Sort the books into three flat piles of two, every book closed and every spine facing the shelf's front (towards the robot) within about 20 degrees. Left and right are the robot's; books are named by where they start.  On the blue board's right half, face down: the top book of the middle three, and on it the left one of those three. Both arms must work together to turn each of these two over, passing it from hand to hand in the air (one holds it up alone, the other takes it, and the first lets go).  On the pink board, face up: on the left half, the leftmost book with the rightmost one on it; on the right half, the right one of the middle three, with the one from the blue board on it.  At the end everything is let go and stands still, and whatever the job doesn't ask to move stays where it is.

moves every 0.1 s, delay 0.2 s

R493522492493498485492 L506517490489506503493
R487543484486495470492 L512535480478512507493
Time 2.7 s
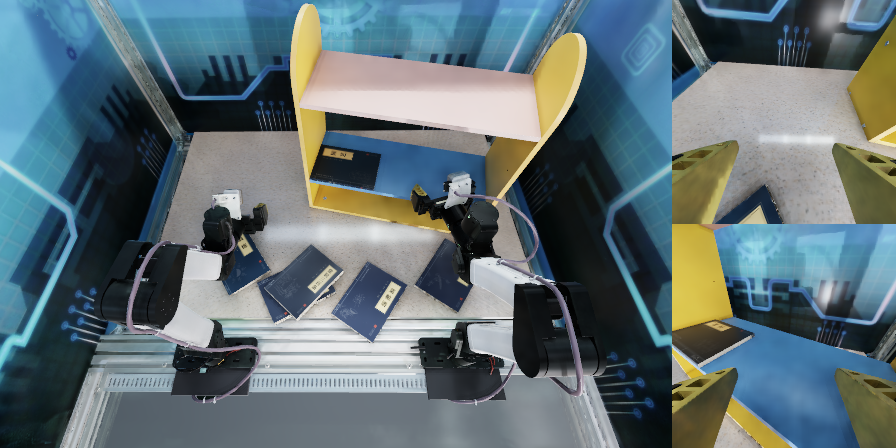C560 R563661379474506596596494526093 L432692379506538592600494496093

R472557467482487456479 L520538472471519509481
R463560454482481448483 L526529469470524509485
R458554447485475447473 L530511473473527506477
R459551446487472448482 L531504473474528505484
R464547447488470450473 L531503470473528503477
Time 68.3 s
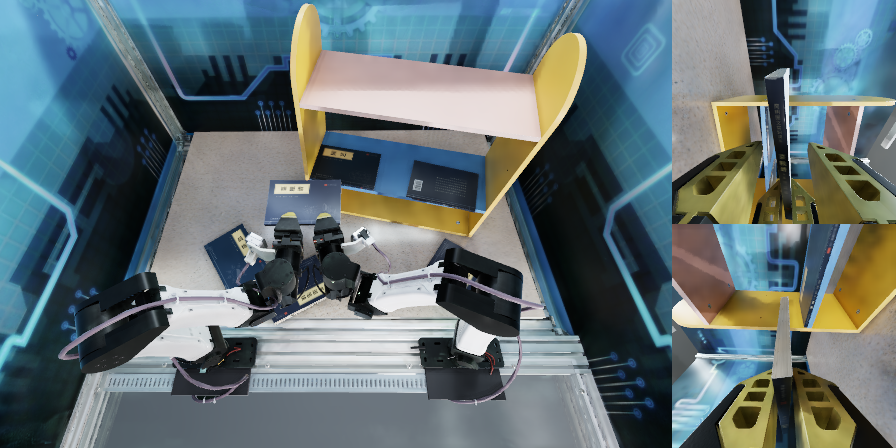C560 R492660353482501598504600499009 L474661347505501600501400500044

R501503500 L463502477499495504500
R501503500 L471521486493501522500
R501502500 L484542490487508540500
L494558492482515551491
L495567490478520554491
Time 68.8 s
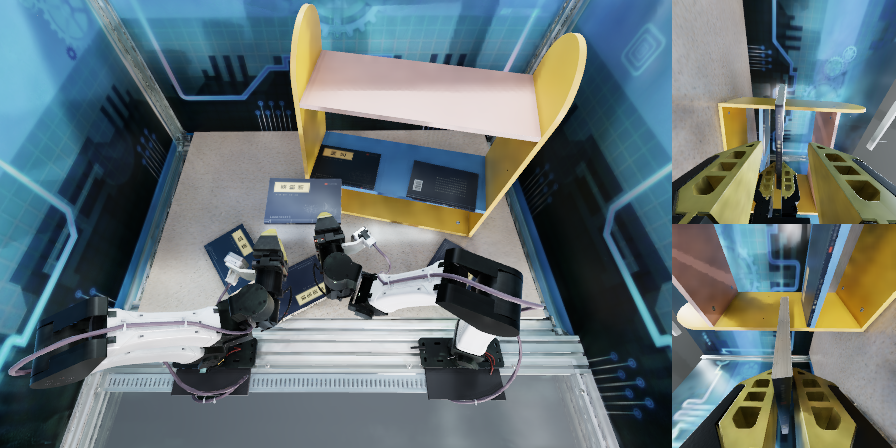C560 R492660353482500598502600500009 L464660337503501600503400501044

R507491493501498489491 L492566488475525549490
R514482487502495479491 L489565486473527545494
R525463479505492475491 L487560485471529539491
R531446474508490476491 L487555483469530534494
R533442471510488478491 L486541486470527526492
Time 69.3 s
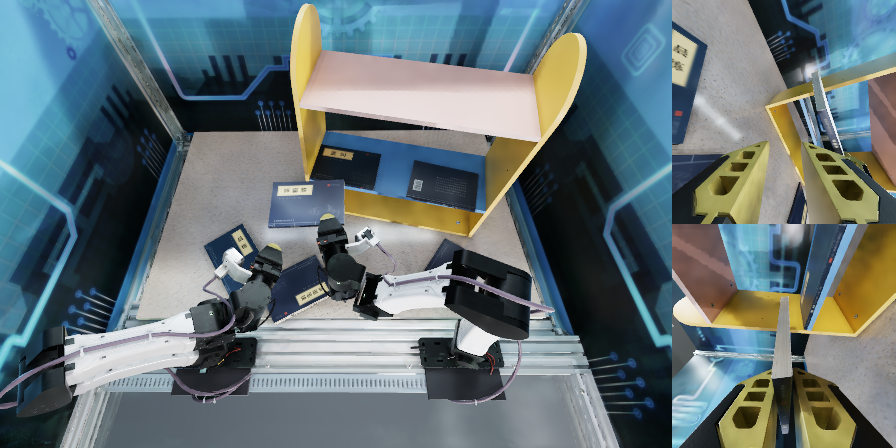C560 R496657350480502598514599501009 L460677336519530594550415517028

R532447470510487478491 L488526487473526518494
R532453472509486479491 L488513489478524512491
R531455474509485481491 L489508489481523508494
R537456484506486488491 L489507489483523507492
R543456494504488494491 L489505490484522505495
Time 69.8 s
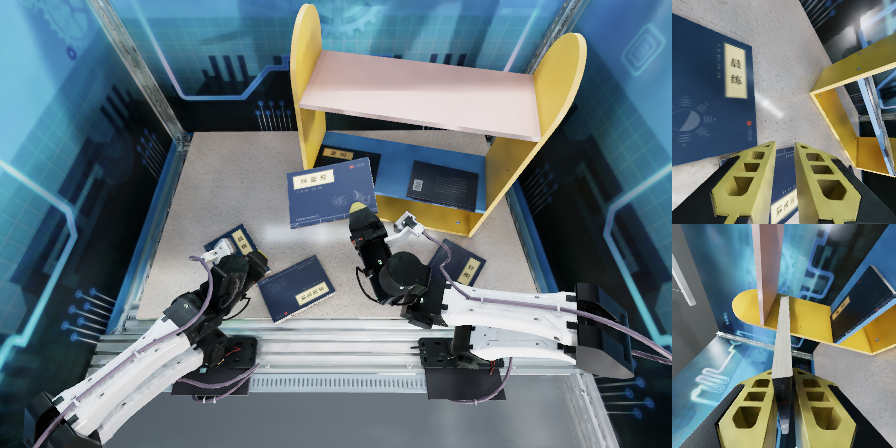C560 R513628340467490594521596518009 L447689336521562576570437532015

R550458509499494502491 L487505491485522503495
R552456515495497510491 L486503491486523501500
R549463518492499513491 L484502491488523499492
R545470519490500514491 L484501492490523497494
R541478518489500512491 L481502491492523493500
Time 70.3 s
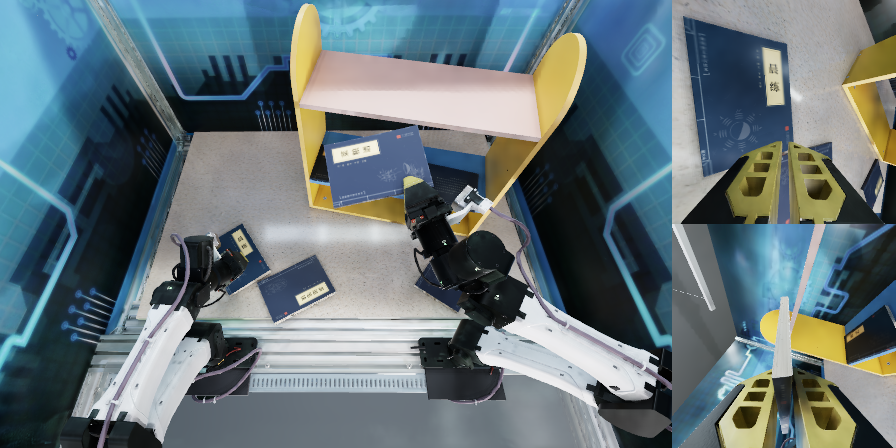C560 R537610345470485594515597520009 L434695335523579557577449539000

R540480517489501512491 L478503491493522491500
R540483518488501509491 L474504490494519487500
R540486518487502508491 L473504490496518485500
R542488519487504505491 L473503490498513483500
R542488517488505504491 L474502492499510483500
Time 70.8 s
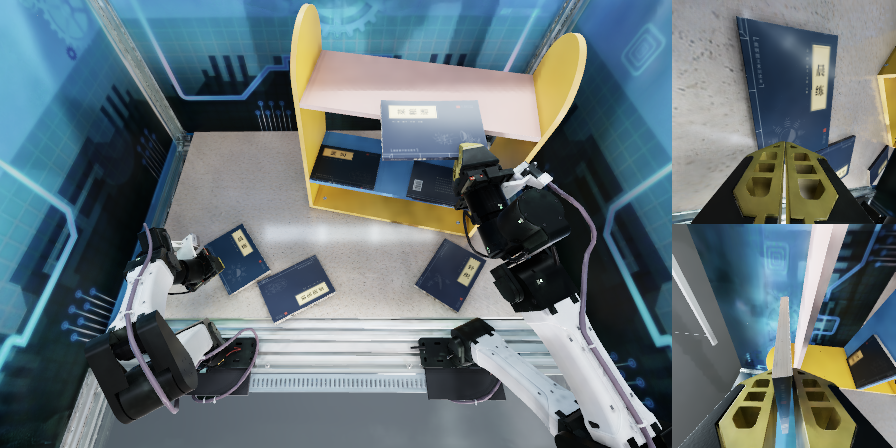C560 R561603355486494599503600506009 L417702332536585538576450542000

R535479510495505503491 L481500495499503485500
R529470505502505502491 L485499499499498486500
R516474502509503501491 L497494500500498489500
R509481505513501500491 L504490500501499491500
R505498509510501499491 L509488500502501492500
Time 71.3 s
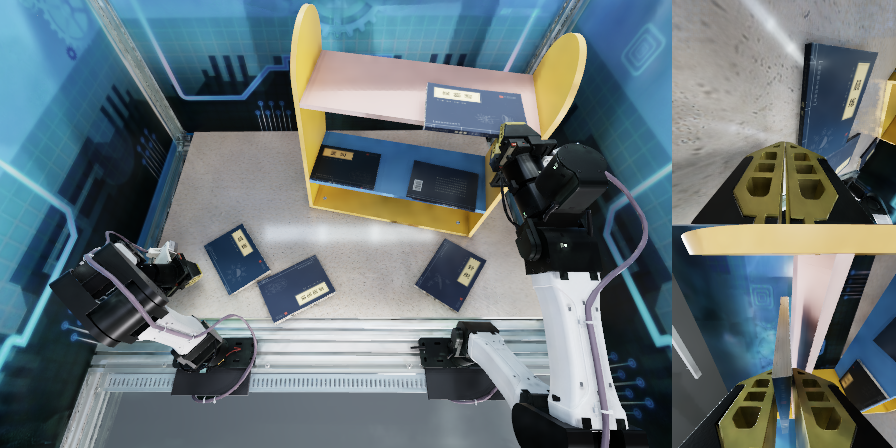C560 R578601363499506600500600494009 L404707330545583533569444545000

R504511511507500500491 L510487500502501492500
R503509507506500500491 L510487500502501492500
R503502503506501500491 L509488500502500492500
R502505500503501500491 L509490500501500493500
R502509498500501500491 L508493498500500494500
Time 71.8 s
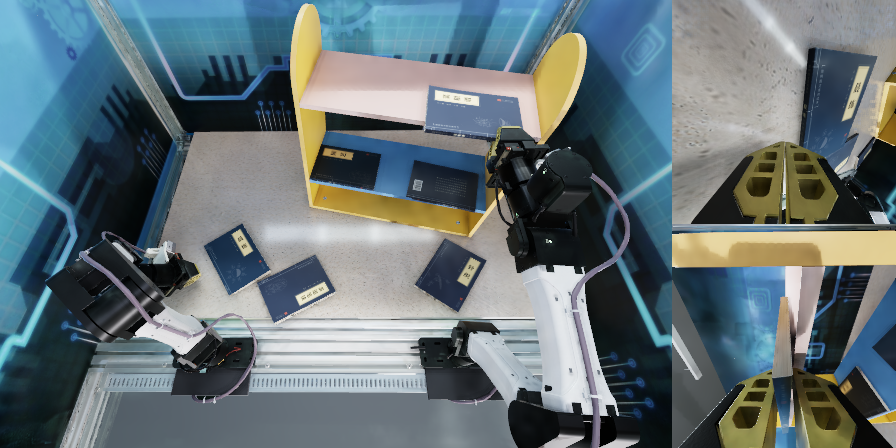C560 R579608368500502600500600498009 L405706331547582533569442544000

R502508497 L507496498500500496500
R502508497 L504498498
R502507498 L502499498
R502507498
R502507498
